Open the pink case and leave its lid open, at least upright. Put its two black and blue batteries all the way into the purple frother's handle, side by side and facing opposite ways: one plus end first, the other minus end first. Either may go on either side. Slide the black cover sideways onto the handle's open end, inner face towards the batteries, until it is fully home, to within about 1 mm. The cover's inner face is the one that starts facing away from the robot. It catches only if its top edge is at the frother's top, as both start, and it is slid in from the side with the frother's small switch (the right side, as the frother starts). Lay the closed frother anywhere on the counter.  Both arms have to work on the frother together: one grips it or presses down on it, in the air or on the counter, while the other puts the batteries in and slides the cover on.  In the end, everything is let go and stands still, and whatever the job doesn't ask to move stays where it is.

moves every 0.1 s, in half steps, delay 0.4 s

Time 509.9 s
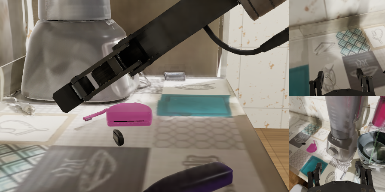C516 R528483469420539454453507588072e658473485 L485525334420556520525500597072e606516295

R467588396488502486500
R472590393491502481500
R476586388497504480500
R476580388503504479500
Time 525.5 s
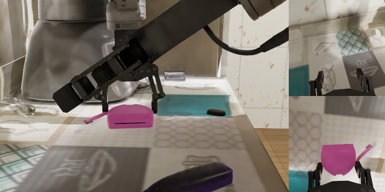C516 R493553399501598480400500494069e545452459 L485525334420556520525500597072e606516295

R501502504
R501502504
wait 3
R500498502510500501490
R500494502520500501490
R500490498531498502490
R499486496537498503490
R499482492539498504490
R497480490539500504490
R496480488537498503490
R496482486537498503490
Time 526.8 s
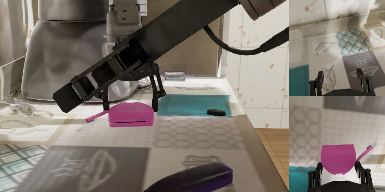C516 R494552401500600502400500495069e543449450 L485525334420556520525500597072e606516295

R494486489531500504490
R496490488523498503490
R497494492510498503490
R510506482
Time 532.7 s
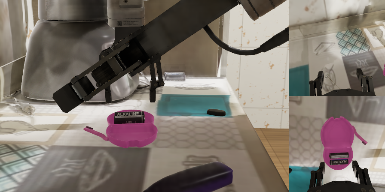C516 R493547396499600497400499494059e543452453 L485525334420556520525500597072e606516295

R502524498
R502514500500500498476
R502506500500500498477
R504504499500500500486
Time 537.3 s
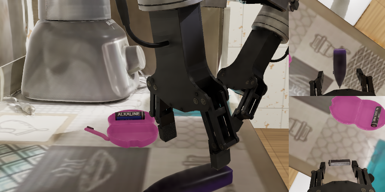C516 R526553389451585479460500592058e580491481 L511545345515598510551501414072e550461276

hold
hold
R498486500 L502514502500500502488
R500470500 L504528501500500502488
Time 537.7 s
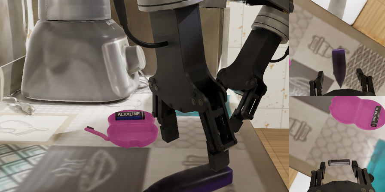C516 R525553389451585479460500592058e579491481 L512545345516598509550500413072e549459277

R477466507499508506494 L512536500500500498484
R456472517497516510494 L510538501500500498490e490486512
R430488530494526517483 L508536501500500500491e486478512
R408498538493534523485 L503528495496502501495
R420508536495532519482 L502516498498500500460
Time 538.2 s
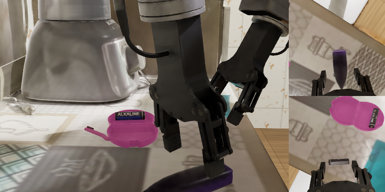C516 R524549390450584480462499592056e579491481 L512549345515598509550501413057e549459277

R433506528496526517488e513530478 L500506500500500500460
R453504521496518513489e516528482 L502502498500500500465e493478507
R471508512495514505494 L502502498500500500466e491474507
R487504506498508502500 L501502496498500500466
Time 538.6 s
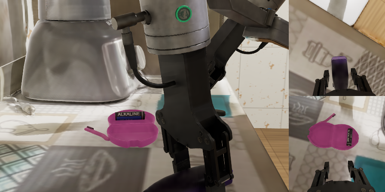C516 R507547397435575489483499599036e580492480 L513554346515598509549500413035e547457279

R496500501 L501502496498500498466
hold
hold
hold
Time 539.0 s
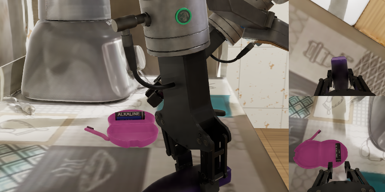C516 R499547401429571495493500600026e581495477 L513554346515598509549501413034e546455280

hold
hold
hold
R491508495 L500486502502496498490
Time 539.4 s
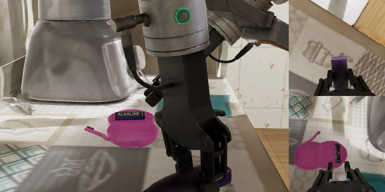C516 R499547401429571495493500600026e581496477 L513554346515598509550500413034e546455280

R483516494 L501472504503492495490
R481520497 L493446509509486493490
R482520499 L488426516513480490490e505460491
R485518492 L481430523520466485490e505464491
R486514488 L477440526523456478490
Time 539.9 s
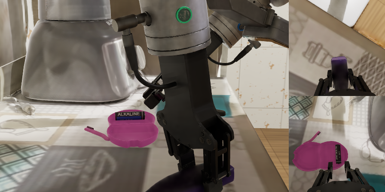C516 R498549400429571495493500600026e580496476 L514552346518598510552499414034e547453279

R497514492500498498474 L477452524526450472490
R498502498500498500474e507508495 L478454529528448472490
R498498500500500500486e510508497 L480460529528448472490
R502502500500500498487 L480458531530448471490
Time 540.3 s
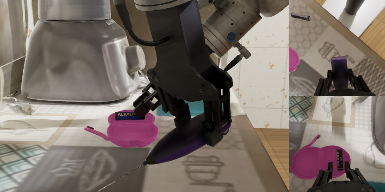C516 R495553399429571495493500600026e579497474 L513539351527592529570502429034e548450277

R502500500500500500488 L481464525525454474490e516504484
R500500500500500500488 L485470520521462479490e516500484
L488478514514472486490
L493484509510480488490
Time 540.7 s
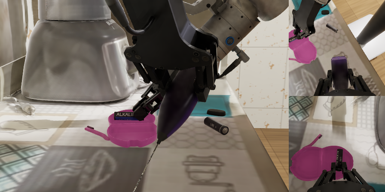C516 R495553398429571495493500600014e580498473 L510530358529576559592496460034e552452274

L497488508507492495490
L496494503
L496496503
L496496503
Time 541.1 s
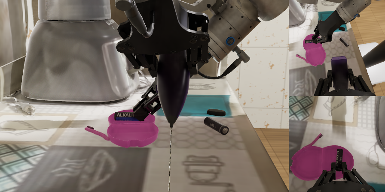C516 R495553398429571495493500600014e580498473 L508525361523565573597487480034e554453271

L496496503
L496494501
L496496501
L496496503
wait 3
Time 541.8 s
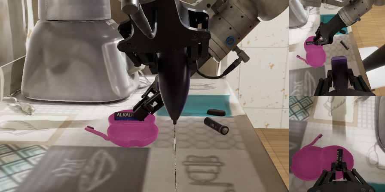C516 R494553398429571495493500600013e580498473 L507525362523564573597487481034e555453270

hold
R500486500502498500490
R500472500504494501490
R498448498510486503490
R500436500514480502490
R500432488523466505490e484478514
R506440483533456505490e479476511
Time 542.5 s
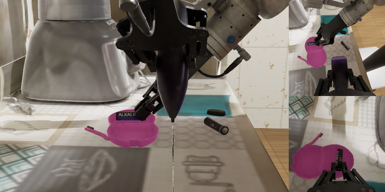C516 R495551398430571494490499600013e579497473 L507525362523564574597487481034e555453270

R511444476535452503490
R511444476535450505490
R511442476535450505490
R511442478535450505490
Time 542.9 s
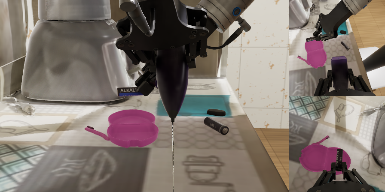C516 R497540396431572490467481593013e575492476 L507525362523564574597487481034e555453270

R511442476535450505490
R509444478537450505490e436388503
R509442477535450505490e427342498
R503436481538448509490
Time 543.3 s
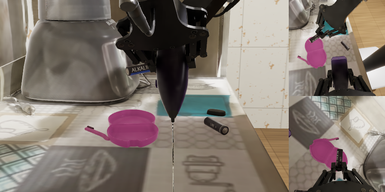C516 R501530390436575484437460566013e567481477 L507525362523564574597487481034e555453270

R503436481538448511490
R509440478537450507490e474326457
R507444481537452507490e490320445
R500442486536454509490
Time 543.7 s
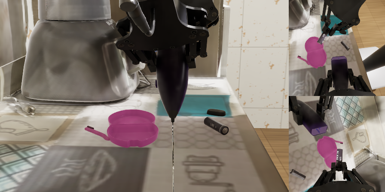C516 R505520385442579480419447526013e556456475 L507525362523564574597487481034e555453270

R497468480529464508490
R492492475523470507490
R496512474516478502490e499452439
R493516479512484502490e498468446
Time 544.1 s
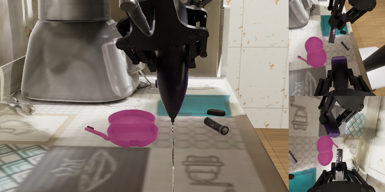C516 R509511380448583480419444482013e552427466 L507525362523564574597487481034e555453270

R494510489507492503490
R498502498
hold
hold
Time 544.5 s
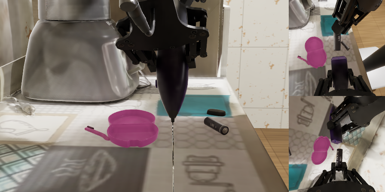C516 R508512375449584482425446462013e552414456 L507525362523564574597487481034e555453270

hold
R498502500502498500490
R498502500504496497490
R496500501
R494500499504496497490
R496502499504496497490e506484485
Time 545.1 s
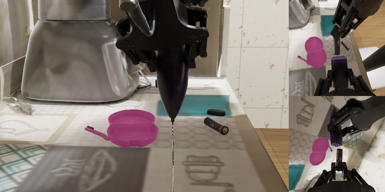C516 R508512375449584482426446460013e552413453 L507525362523564574597487481034e555453270

R496500499502496500490
R496500501504496497490
R496502501504496497490
R494500499504496497490
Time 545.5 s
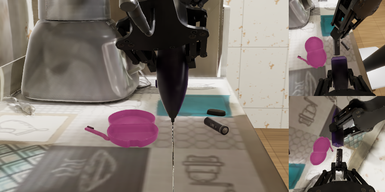C516 R507512374451586483426449457013e552411452 L507525362523564574597487481034e555453270

hold
R494500499502496500490
R498504498504496497490
R497508494
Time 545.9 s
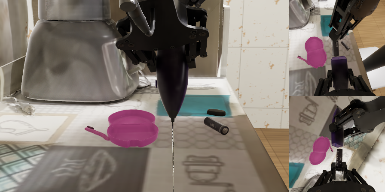C516 R507513374454587483426451454013e553410450 L507525362523564574597487481034e555453270

R496510488
R500516484e485522494
R499518482e483528494
R503520477
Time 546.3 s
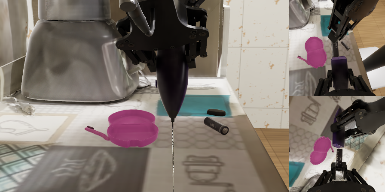C516 R506513374454588484426453452013e552410448 L507525362523564574597487481034e555453270

R501520478
R502512488
R501504496
hold
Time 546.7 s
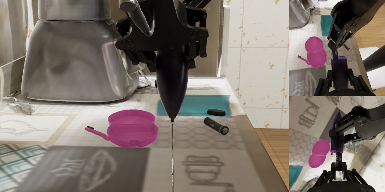C516 R505516370454588484426453452013e550413446 L507525362523564574597487481034e555453270

hold
R502502500500500500514
R502502500500500500512
R502490512500498500509
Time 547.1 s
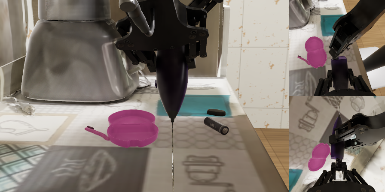C516 R505518369454588484426453452013e549414445 L507525362523564574597487481034e555453271

R503478524
R504484542493500491500
R511498551487500480500e518510584
R521532562476500463500e517542607
R535562558464498449500
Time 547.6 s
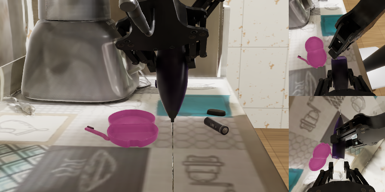C516 R506516371455588484426453452023e550414449 L507525362523564574597487481034e555453271

R532576568462500445500
R532576568464502445500
R534578568463502443500
R534578566463500443500e508622543
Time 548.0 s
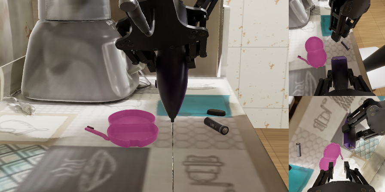C516 R512521380480592466417466456023e554420464 L507525362523564574597487481034e555453271

R524580555473500455500e503616524
R516576538479504469500
R511560517489502483500
R503550506
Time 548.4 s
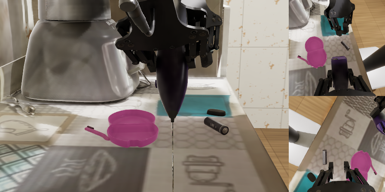C516 R520535393518580442409491459023e556437477 L507525362523564574597487481034e555453271

R502524500
R502508502
hold
hold
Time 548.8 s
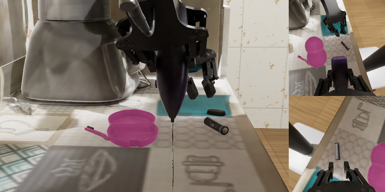C516 R522547397528571435408500461023e555451478 L507525362523564574597487481034e555453271

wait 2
R503510493
R506518483500498500500
R511522480
R509522480
R508520483
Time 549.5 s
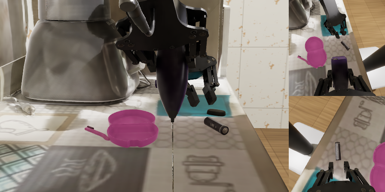C516 R522548397528571435408500461023e555453477 L507525362523564574597487481034e555453271

R508518485
R505512493500500500477
R504506497500500500477
R502502500500500500488
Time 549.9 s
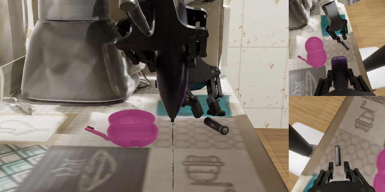C516 R524552393528571435408500460023e553455475 L507525362523564574597487481034e555453271

R500502500500500500489
R500502500500500500489
R502502500500500500489
hold
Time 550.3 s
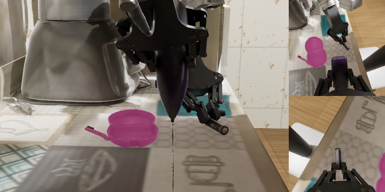C516 R524554392528570435408500460012e553455474 L507525362523564574597487481034e555453271

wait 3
R500484502502500502490
R500468502503500504490
R489438495508502513490
R483418492513504522490
R473396478520506540490e528424536
R463388469530508554490e526422527
R463376455531506558490
R465376455531506558490
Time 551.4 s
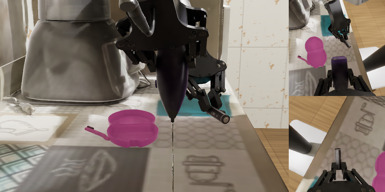C516 R524545391521577440408495461012e555447477 L507525362523564574597487481034e555453271

R468384458532504556490
R472388460532504554490e478442443
R478426457524502543490e473470439
R489464453514500530490
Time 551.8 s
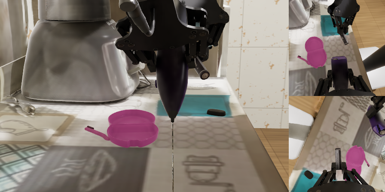C516 R515524386483591461412468465012e557433478 L507525362523564574597487481034e555453271

R497496462511500519490
R501514464508500511490
R501512480
R503502492
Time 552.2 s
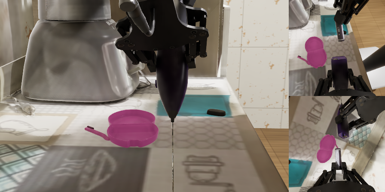C516 R510509379453586480424449460012e553424467 L507525362523564574597487481034e555453271

R500496498
R500496498
R500496498
hold
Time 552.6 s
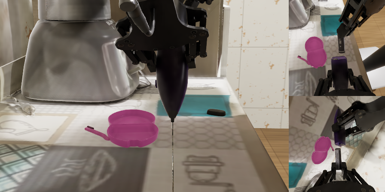C516 R510511375449584483426447458012e549425460 L507525362523564574597487481034e555453271

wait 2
R497502496498500498490
R497504492
R499510490
R500514486
R502516484
R499518480e493496477
R501520478e492494473
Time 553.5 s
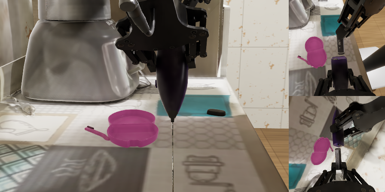C516 R509512374449584482426447459012e548426459 L507525362523564574597487481034e555453271

R497518480
R499512490
R499506496
hold
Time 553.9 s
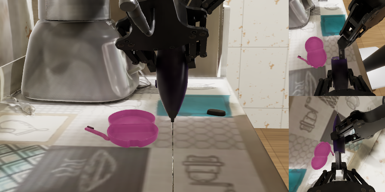C516 R509515370450584482426447459012e547427456 L507525362523564574597487481034e555453270

hold
hold
R502502500498500500514
R502502500498500500513
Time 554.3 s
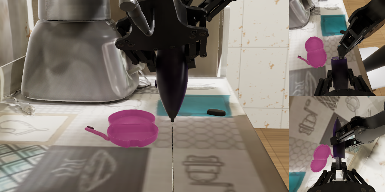C516 R509516368450584482426447459012e546427453 L507525362523564574597487481034e555453270

R502490514500500498510
R501478524e517464518
R504480540499508496500e520468527
R507488551499514494500
R521522562497532482505
R534548566496548470505
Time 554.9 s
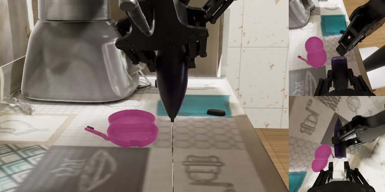C516 R510515370451585481425448459024e547427456 L507525362523564574597487481034e555453270

R542564565493554467507
R540564567493556467500e507516523
R535564574495556468506
R529562575496554470500
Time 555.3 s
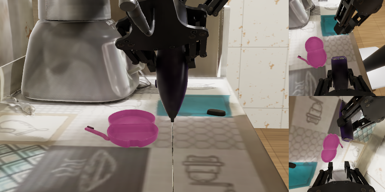C516 R514518383459591491412458478027e549427462 L507525362523564574597487481034e555453270

R537566573497554466506e515530536
R537564573497556466505e517520534
R522562555497542476507
R516562540498528484505
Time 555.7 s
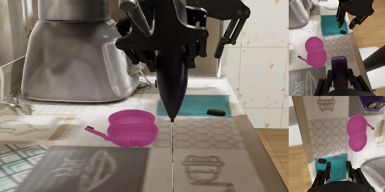C516 R522531396480598499404481518034e550434468 L507525362523564574597487481034e555453270

R515552520499514492506e495504495
R505542509502504498505e489492481
R501520504
R500506500
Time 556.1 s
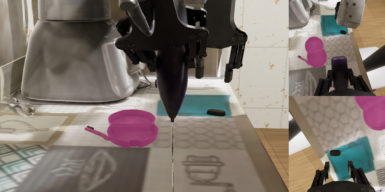C516 R528544407499600500412499547041e552439473 L507525362523564574597487481034e555453270

R500500498
hold
hold
hold
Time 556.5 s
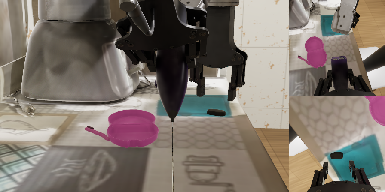C516 R528549408500600500413500549046e551440472 L507525362523564574597487481034e555453270

hold
R502512498
R503522495
R504528499500498500500
R504526499e489486477
R504524499e488482475
R497518505
R499510504500500500460
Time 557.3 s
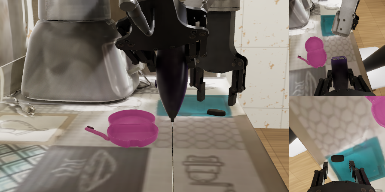C516 R528552408499600500412499548046e550440470 L507525362523564574597487481034e555453270

R502504502500500498460
R500502502500500500467
R501502504500500500471
R502502502500500500471
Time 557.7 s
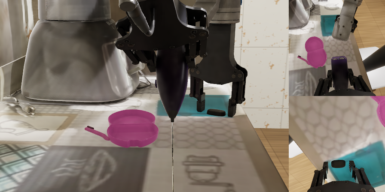C516 R529556407500600500412500548034e549439467 L507525362523564574597487481034e555453270

R502502502500500500471
hold
hold
hold
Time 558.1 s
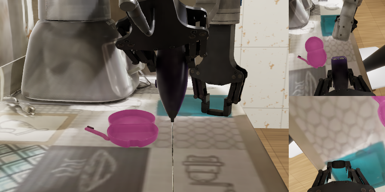C516 R529556407500600499412500548030e549439468 L507525362523564574597487481034e555453270

hold
R502488502
R502474502498500500490
R491448495490498503490
R484430486484496504490
R465424465473492508490
R452422444463490509490e527472532
R444420437459490510490e527482530
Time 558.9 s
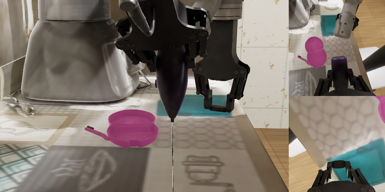C516 R530551407500600496412502547030e551437471 L507525362523564574597487481034e555453270

R440420438457490510490
R442422438455492511490
R442424438457492510490
R444424437459490510490
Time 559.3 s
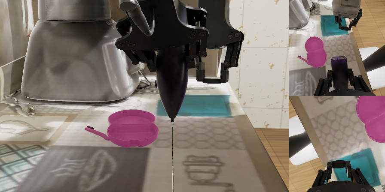C516 R523536397497596472408508539030e556433477 L507525362523564574597487481034e555453270

R445426439459490510490e499534508
R454442448463492507490e497540505
R463460453469494507490
R479488465480496505490
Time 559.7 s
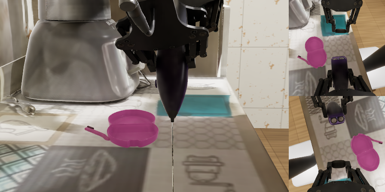C516 R512521383495582443405514528030e559434481 L507525362523564574597487481034e555453270

R491508469488496502490
R499510482
R501502492
R497496496
